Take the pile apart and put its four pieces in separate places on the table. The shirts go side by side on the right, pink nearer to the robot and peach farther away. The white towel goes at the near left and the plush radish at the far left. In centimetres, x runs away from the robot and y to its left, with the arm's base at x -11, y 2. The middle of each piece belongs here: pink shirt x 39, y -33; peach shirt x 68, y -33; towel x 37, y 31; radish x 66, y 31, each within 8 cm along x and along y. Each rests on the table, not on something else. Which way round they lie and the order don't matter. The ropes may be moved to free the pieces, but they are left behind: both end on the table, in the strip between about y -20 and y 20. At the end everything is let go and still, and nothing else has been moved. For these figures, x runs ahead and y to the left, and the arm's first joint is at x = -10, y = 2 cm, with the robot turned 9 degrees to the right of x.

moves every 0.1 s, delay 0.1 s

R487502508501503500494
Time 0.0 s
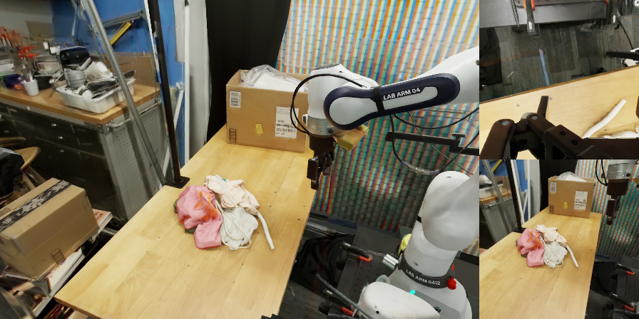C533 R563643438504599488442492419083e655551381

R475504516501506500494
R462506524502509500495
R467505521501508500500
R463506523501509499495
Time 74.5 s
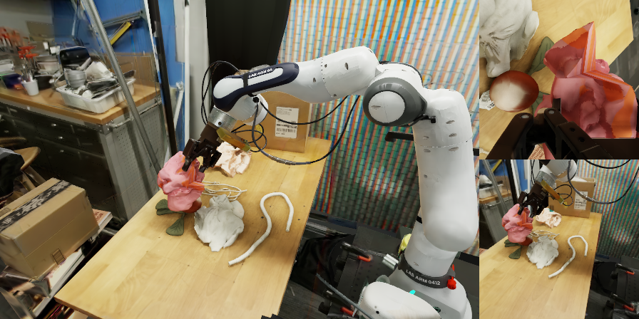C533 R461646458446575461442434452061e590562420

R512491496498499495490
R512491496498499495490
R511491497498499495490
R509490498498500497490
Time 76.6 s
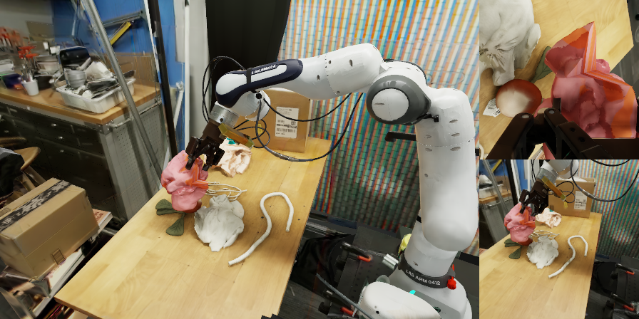C533 R464643456450576459440435453060e592561420

hold
R511500510504498497490
R523500518508495494490
R535499526511493492490
R531496520508494493490
R535493519507494492490
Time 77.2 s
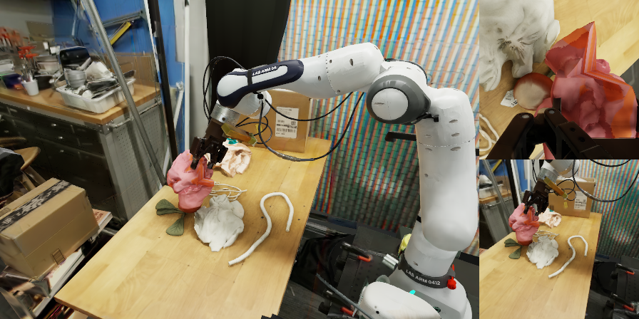C533 R470645463456583465438444445060e593561420

R539493519508493491490
R545494523510491490490
R536494516507493492490
R537494517507493492490
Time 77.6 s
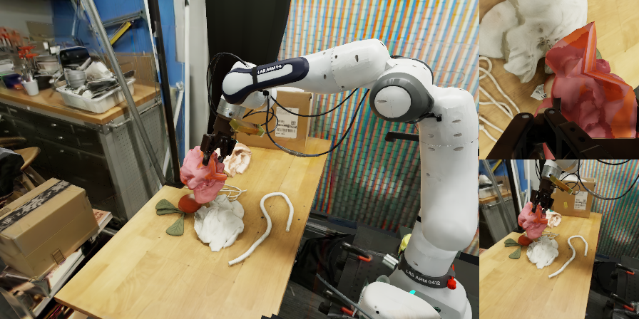C533 R479645470465589470437454437060e595559420

R540496518508492491490
R546497522510490490490
R537496516507492492490
R538496517508492492490
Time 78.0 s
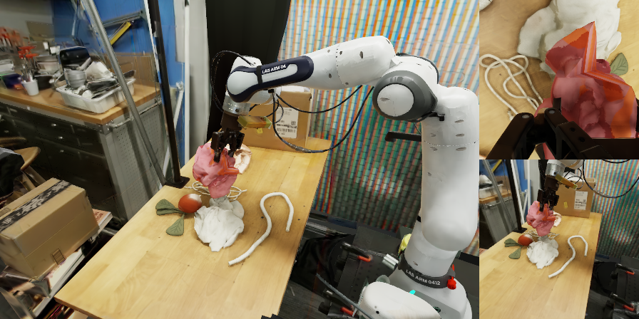C533 R488645477474594477438466429060e597558420

R541497518509492491490
R546499521510491489490
R550500523510490488490
R551501524510490488490
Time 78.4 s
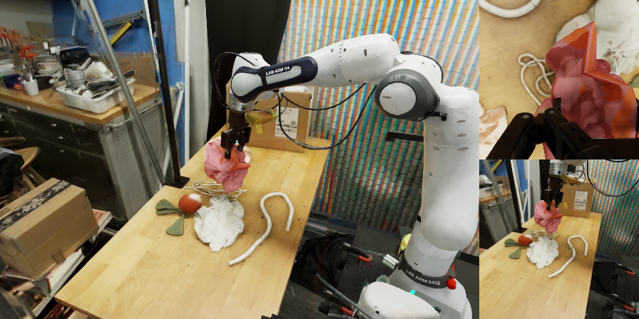C533 R498645484485598485440479422060e599557420

R551501523509490488490
R551503523507490487490
R551503523506490486490
R550504524505490485490
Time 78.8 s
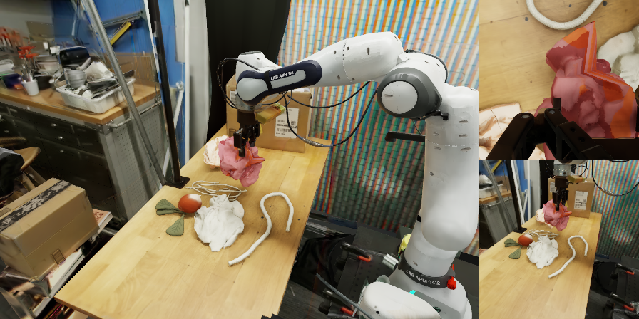C533 R510647493498600494446494416060e600557420

R538502516503492489490
R536504517502492488490
R538507520502492487490
R542509525503491485490
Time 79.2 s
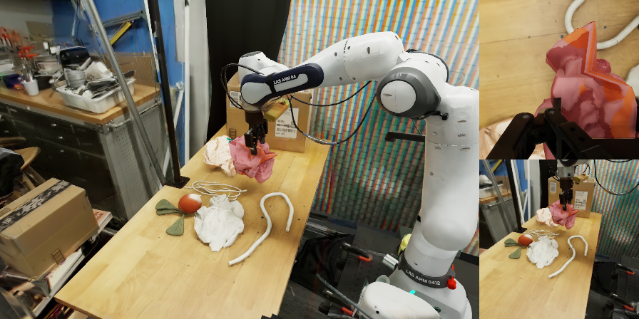C533 R521648498510600498452503412060e600557421

R543511529504490484490
R542512530504490483490
R541512530503490483490
R541512530503490483490
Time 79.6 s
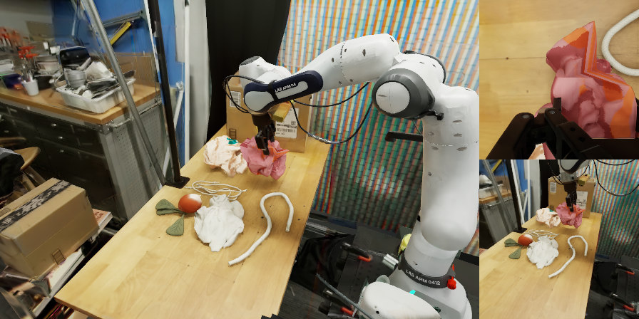C533 R533652507525597505461514409060e599558422

R541511531503491483490
R540510531504491483490
R536511528503492484490
R531512523503493487490
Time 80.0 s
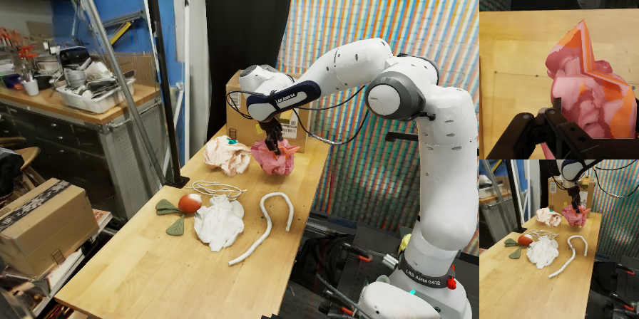C533 R544657516538592512472524407060e597560425

R526512518502494489490
R522511514501495491490
R516506510501496494490
R512507507500497496490
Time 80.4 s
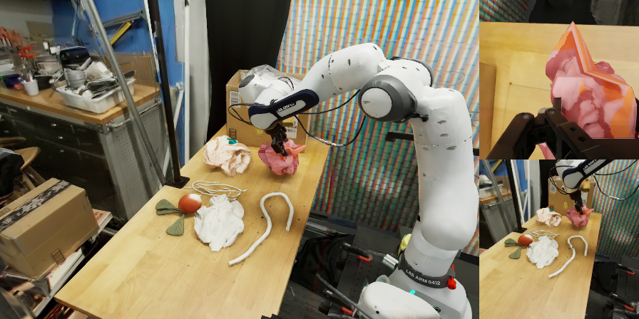C533 R550661520546587515478527406060e595562427

R509507506500498498490
R508508505
R508509506
R508509506
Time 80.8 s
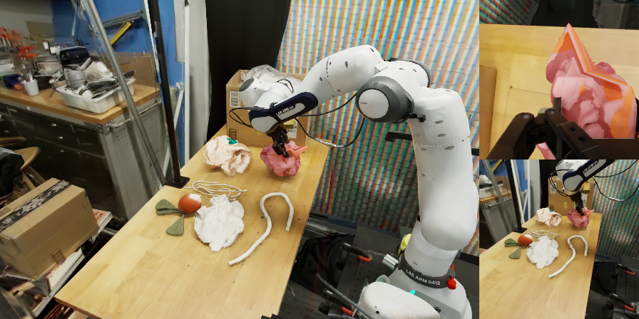C533 R551663521547587515479527406060e594563428

R507509506
R506507505
R506505504
R505503504
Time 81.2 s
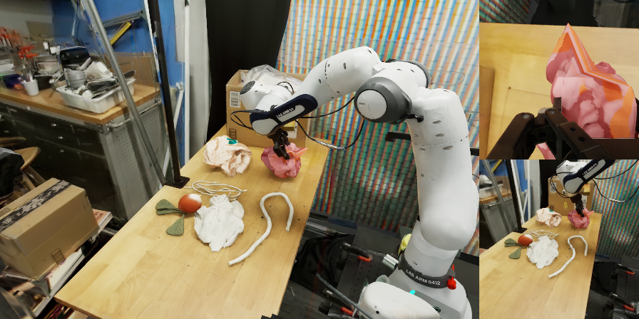C533 R551665522547587515479527406060e593564428

R505503503500498500524
R505503503500498500524
R505503503500498500524
R505502503500498500518
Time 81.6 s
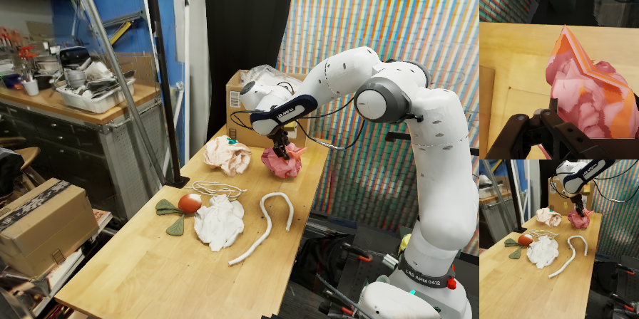C533 R552665522547587515479527406075e593564428

R505501503500498499509
R504501502
R503500501
hold
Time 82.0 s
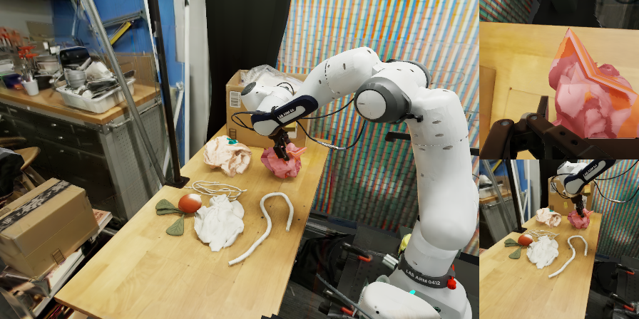C533 R553666523548587515480527406084e594564428

hold
hold
hold
hold
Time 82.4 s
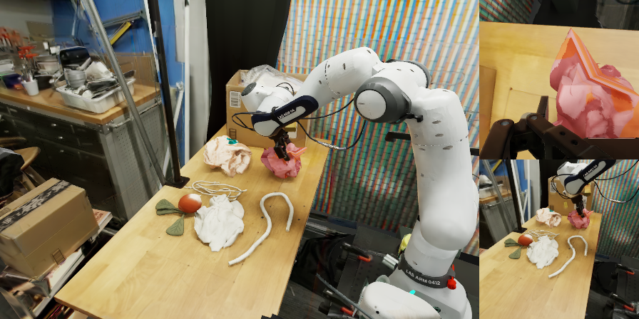C533 R553666523548587515481527406084e594564428

hold
hold
hold
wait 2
R489478494
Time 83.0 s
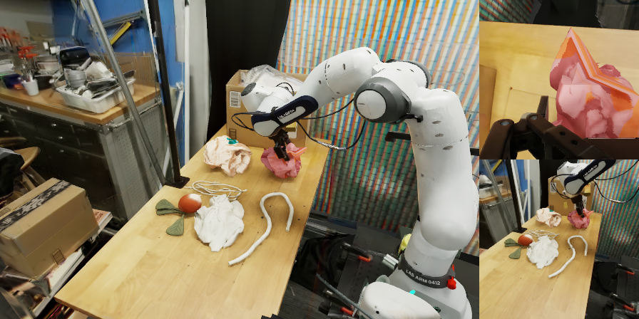C533 R553666523548586516481528406084e594564428

R479457489
R468454481499499505500
R462460474497497509500
R462473469494496512500
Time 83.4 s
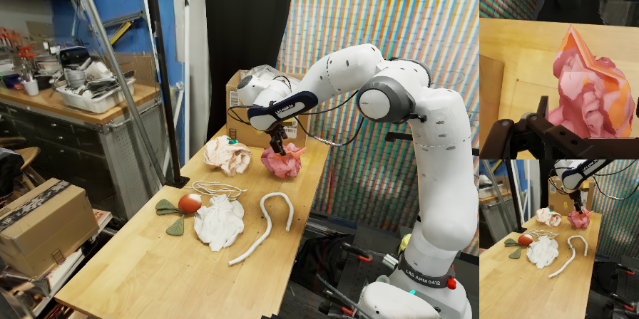C533 R545656521544588519483529406084e595562426

R463486466492496513500
R462495465491495514500
R460501464492494516500
R469503471493495513500
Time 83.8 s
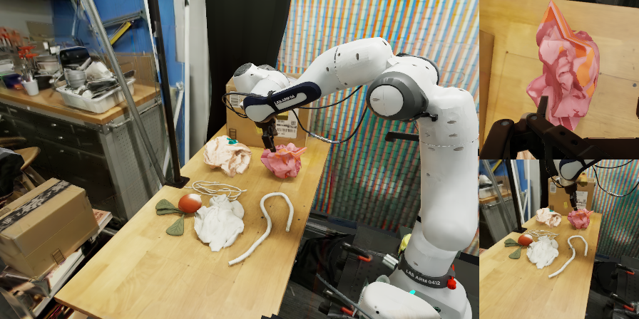C533 R533651513532593517485523404084e597559422

R469504470493495513500
R466504469493495514500
R461504466492494516500
R468503471493496514500
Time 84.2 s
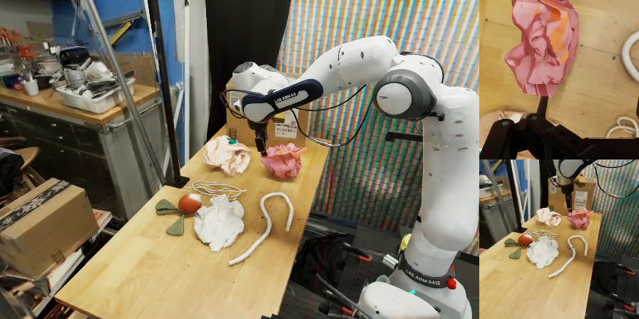C533 R523652506519597515489517402084e599558420

R468503471493495513500
R466505471493495513500
R461506469493494514500
R467506474494495512500
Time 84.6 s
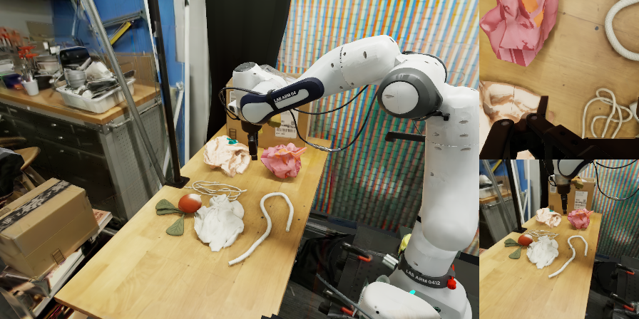C533 R513653499506599512493513401084e599557419

R467508474494494508500
R465509474494493504500
R459511472494492503500
R461511478495494502500
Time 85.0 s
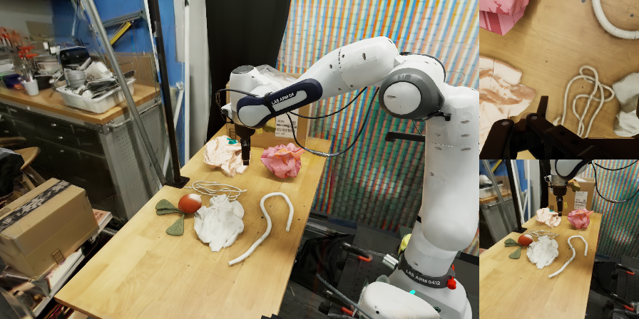C533 R505655492501599510500510401084e598557418

R457514480495494502500
R454516482495494501500
R450518481495493501500
R457516485495494501500
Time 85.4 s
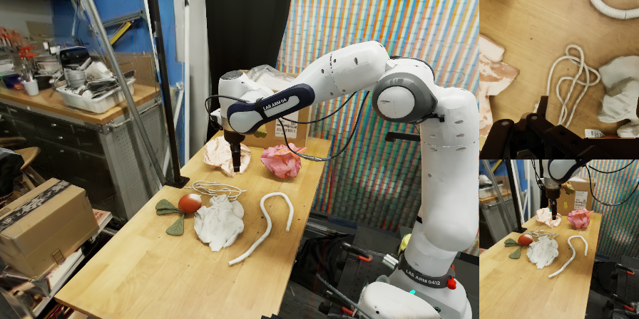C533 R494658486500600509507509401084e593560419

R456517484494494500500
R455517483494494500500
R452517481494493499500
R460515483494494499500
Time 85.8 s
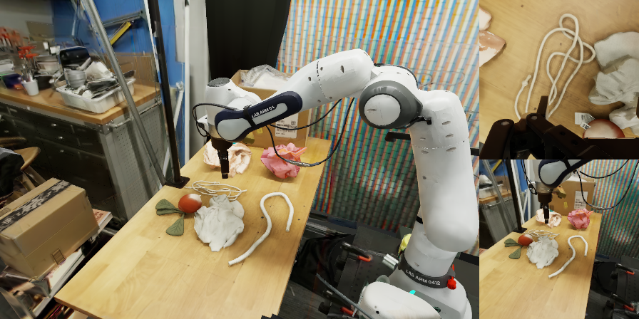C533 R483662481499600508514508401084e586565421

R459516482493494498500
R458517482493494498500
R456517481493493498500
R461516483494494499500
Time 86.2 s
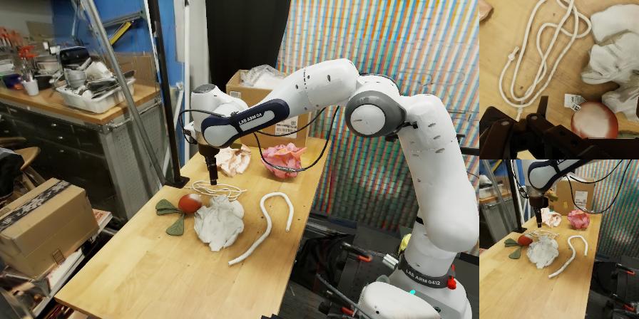C533 R473666476499600506522506403084e579572422

R464516484494495499500
R469514487494496499500
R472512488494496498500
R475510490495497498500
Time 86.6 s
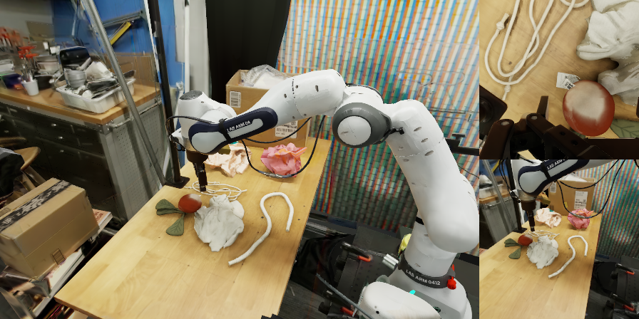C533 R464669472499600505527505404084e573578423

R479509491495497499500
R482508492495498499500
R486508493495499499500
R487507494495499498500
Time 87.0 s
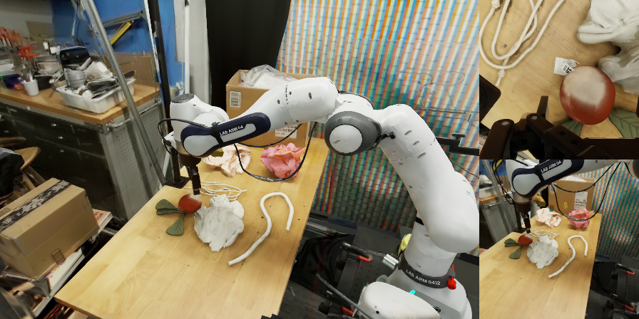C533 R459671470499600504530504405084e569583423

R489507494495499498500
R489506494496499499500
R490507494496499499500
R493506495496500499500
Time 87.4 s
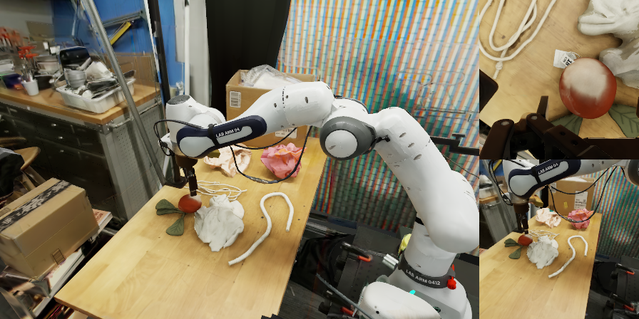C533 R456672469499600504532504405084e567586423

R496505496496500499500
R498504497496500498500
R499503498496500498500
R499503498496500498500
